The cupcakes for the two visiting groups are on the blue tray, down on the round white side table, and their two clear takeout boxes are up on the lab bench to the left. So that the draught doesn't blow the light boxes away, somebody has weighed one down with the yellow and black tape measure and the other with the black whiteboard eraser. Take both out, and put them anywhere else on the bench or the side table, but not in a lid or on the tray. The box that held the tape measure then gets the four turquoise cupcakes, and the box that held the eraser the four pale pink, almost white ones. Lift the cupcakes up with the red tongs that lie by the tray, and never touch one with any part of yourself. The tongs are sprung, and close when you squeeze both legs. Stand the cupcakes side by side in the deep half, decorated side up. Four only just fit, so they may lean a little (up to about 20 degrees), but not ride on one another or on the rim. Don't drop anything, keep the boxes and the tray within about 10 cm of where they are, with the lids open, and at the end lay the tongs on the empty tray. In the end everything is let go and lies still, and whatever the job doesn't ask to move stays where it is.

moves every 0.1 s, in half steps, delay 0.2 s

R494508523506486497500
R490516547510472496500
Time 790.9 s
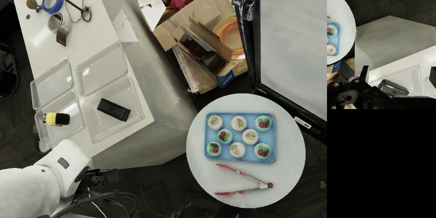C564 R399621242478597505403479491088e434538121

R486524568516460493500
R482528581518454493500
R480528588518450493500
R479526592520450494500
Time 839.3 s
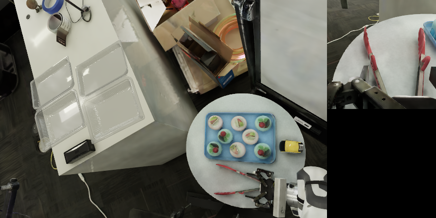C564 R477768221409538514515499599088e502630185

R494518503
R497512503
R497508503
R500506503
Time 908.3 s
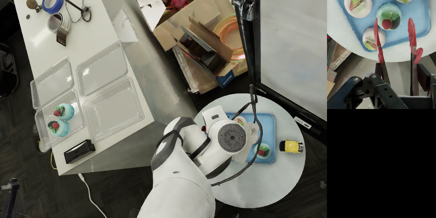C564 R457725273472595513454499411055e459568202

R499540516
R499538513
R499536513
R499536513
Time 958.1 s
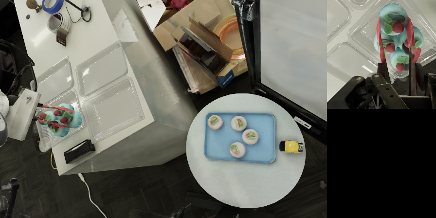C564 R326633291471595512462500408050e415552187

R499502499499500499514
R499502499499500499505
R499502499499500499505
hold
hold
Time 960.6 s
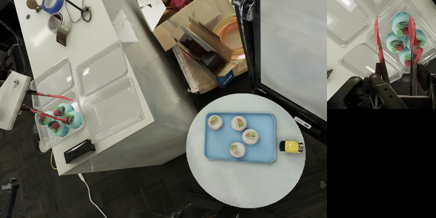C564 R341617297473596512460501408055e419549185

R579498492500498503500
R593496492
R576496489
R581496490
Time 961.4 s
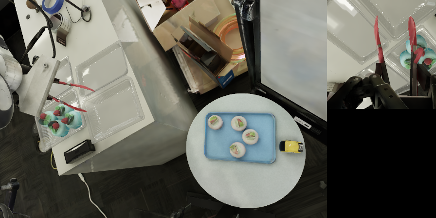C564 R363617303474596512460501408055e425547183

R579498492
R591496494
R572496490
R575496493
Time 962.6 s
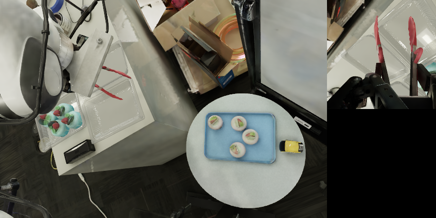C564 R398618309475596512458500409055e432546182

R569526487501498507500
R579536489
R559528489
R558538490503500506500
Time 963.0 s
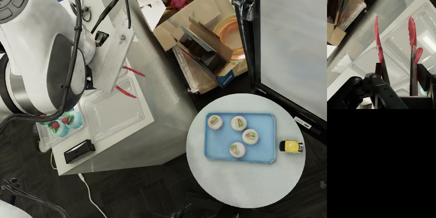C564 R409621309474596511458499409055e435546182

R554548492506500506500
R561562493506500506500
R548550494506500506500
R545558492506500506500
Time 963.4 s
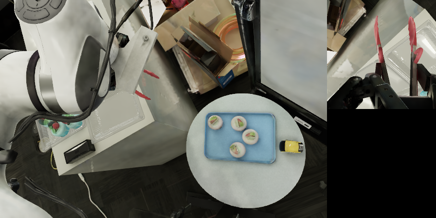C564 R418627308474596510458498409055e437546183

R542564492507500504500
R547576487508502506500
R537560489508502506500
R534566486507502504500
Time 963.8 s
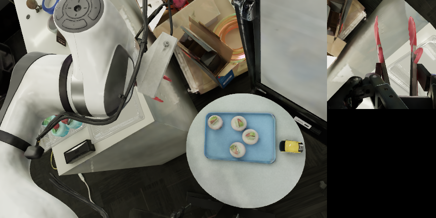C564 R424636307474596510458498409055e439547184

R533570482507502504500
R533582479507502504500
R527564482507502504500
R528568480507502504500
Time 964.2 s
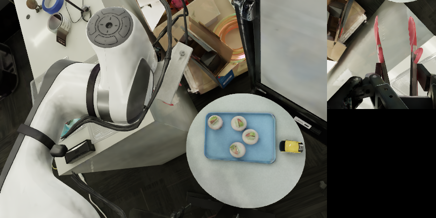C564 R429646306474596510457498410055e440548185

R528572480507502504500
R533582476507502504500
R528566480507502504500
R531570480507502504500
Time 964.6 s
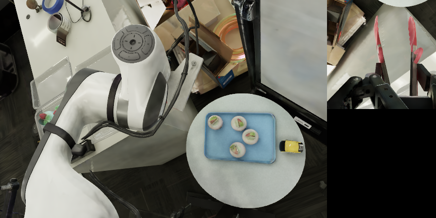C564 R432657303474596510457497410055e441549186

R531572480508502503500
R534582477508502503500
R528564480507502501500
R530568479507504501500
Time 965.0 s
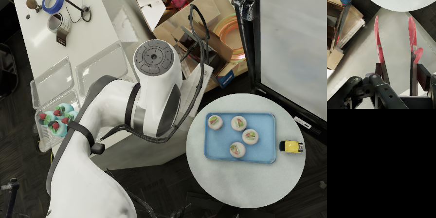C564 R435668301473596510457498410055e443551189

R533572479507504501500
R537582475507504501500
R531564477507502501500
R533568476507502501500
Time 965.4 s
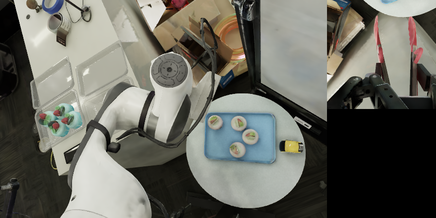C564 R438678299473596510456498410055e444553192

R534570477507504501500
R537580475507504501500
R531562477507504501500
R531568477507504501500
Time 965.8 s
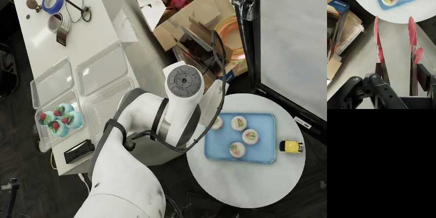C564 R441689297473596511456497410055e446557195

R533572476507504501500
R533576476506502500500
R528562477506502500500
R525556480506502500500
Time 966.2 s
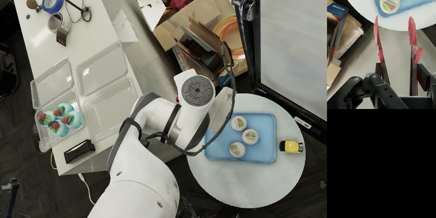C564 R445700294473596511456497410055e449561199

R524546484507504501500
R521538487508504500500
R520534489508504500500
R517528489507504501500
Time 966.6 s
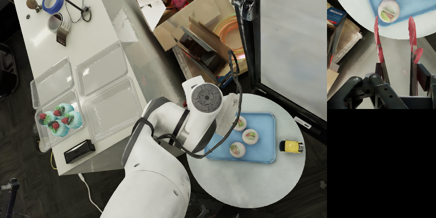C564 R448708292473596510456497410055e451565202

R514522489507502501500
R514518492507502501500
R516516493507504501500
R516516493507504501500
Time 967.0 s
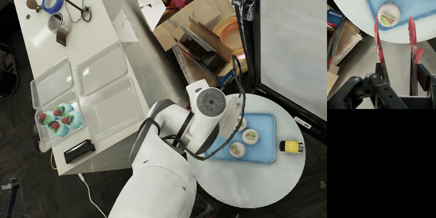C564 R449713291473596510456497410055e453567204

R516516493507504501500
R513512496508502500500
R511506497507502499500
R510502499506502500500
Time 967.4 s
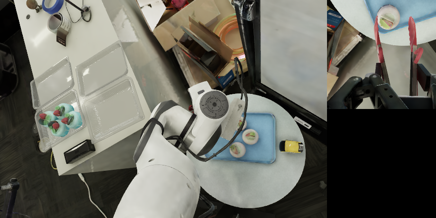C564 R450715290472596511455497411055e453568204

R510498499506504500500
R510498499506504500500
R510498499506504500500
R508498497506502500500
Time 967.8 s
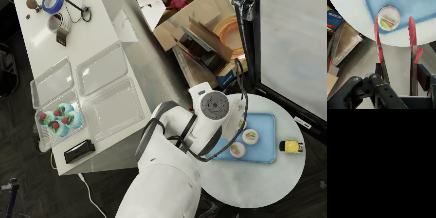C564 R450715290473596511455498411055e454569205

R504500493
R503500492
R500500492
R497498494
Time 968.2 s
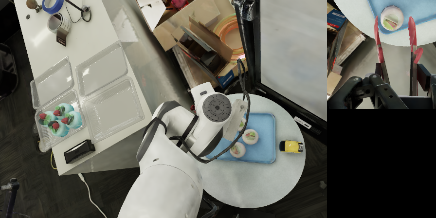C564 R451716290473595514454500411055e455569205

R497496497
R499494499
R501494499
R501494499
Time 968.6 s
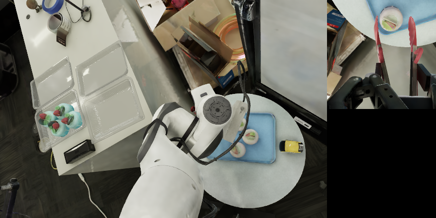C564 R451716290473595514454500411055e455569204

R501494499
R501496499
R500496497
hold
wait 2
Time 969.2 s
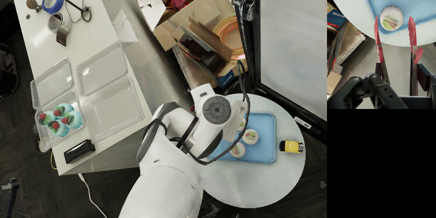C564 R451715290473595514454500411055e455568204

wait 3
R483518511
R465538521
R463560523
R466576525
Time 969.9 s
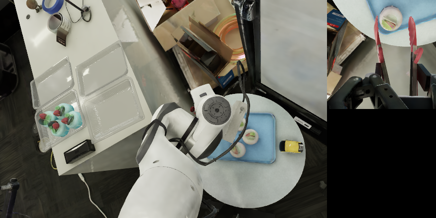C564 R450715289473595514455500411055e454569205

R477580528
R489564528
R496556530
R497548528
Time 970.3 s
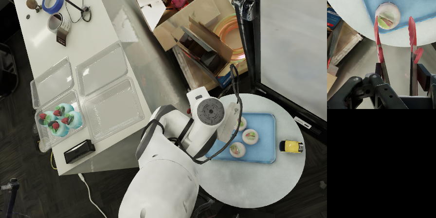C564 R446723289473595513455499410055e454573208

R497544528
R497542525
R496542524
R496540524
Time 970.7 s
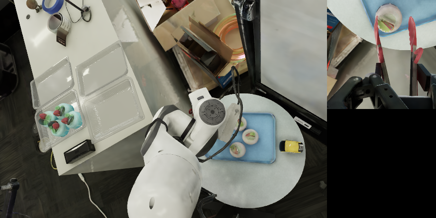C564 R446728290473595513455499411055e454577210

R494540523
R494538523
R494532523
R494528523
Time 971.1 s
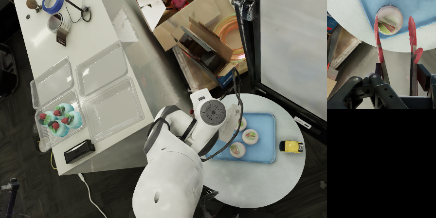C564 R446731290473595513454499411055e455579211

R496522521
R496520521
R496520521
R496520521
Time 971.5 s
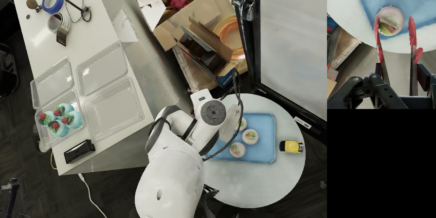C564 R446732290473595513454499411055e455581212

R496518518
R497514511
R499508507
R500502503
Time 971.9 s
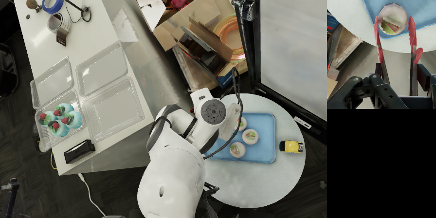C564 R446734292473595514454500411055e455582213

hold
R500494500
R500494497
R500496497
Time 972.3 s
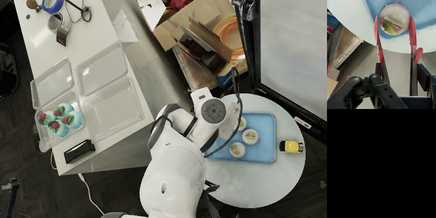C564 R446735293473595514454500411055e455584213

R501496496
R501496496
R501496496
R501496496
R501496496
R501496496
R501496496
R501496496
R500496494
R500498494
R500498494
R500500494
hold
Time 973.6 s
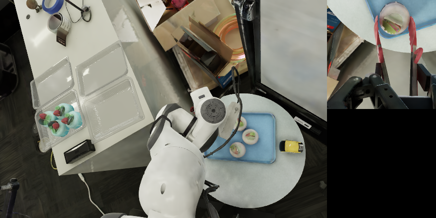C564 R445734293473595514454500411055e455583213

R501500499500500500481
R501500499500500500481
R501500501500500500484
R501500501500500500486
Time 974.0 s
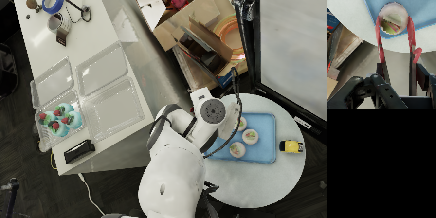C564 R445734293473595514454500411050e455583213

R501500501500500500486
R501500501500500500486
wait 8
R499456501
R499414501
R496374499
R490348493
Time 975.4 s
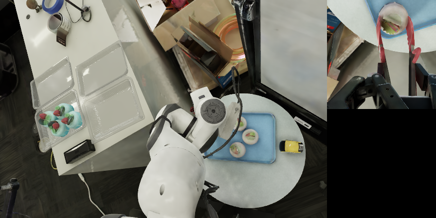C564 R446731294473595515454501411050e454580211

R483340492496504501490
R475342492494506500490
R466350494494506500490
R463358497493508499490
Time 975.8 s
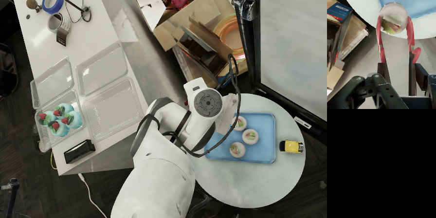C564 R445709297472595517455502411050e451568204

R463364500493508499490
R466366503493508499490
R467368504493506499490
R470368507493506499490
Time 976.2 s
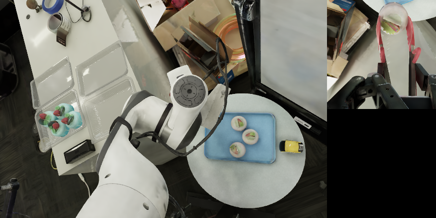C564 R439687300472594517452502412050e445556195

R472368511494508497490
R473366518494508497490
R472366523494508497490
R473368524494508497490
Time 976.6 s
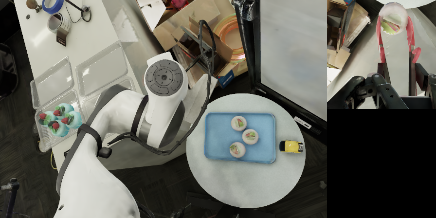C564 R433666302472594517450501413050e441549187

R473368527494508497490
R475370528494508497490
R467372527494508497490
R460376528494508497490
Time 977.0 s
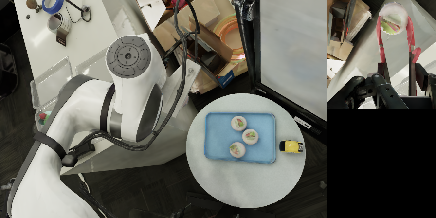C564 R427645305472594518448501414050e438545181

R446384525493508496490
R434392524494510494490
R415408520494510494490
R400420516496510496490
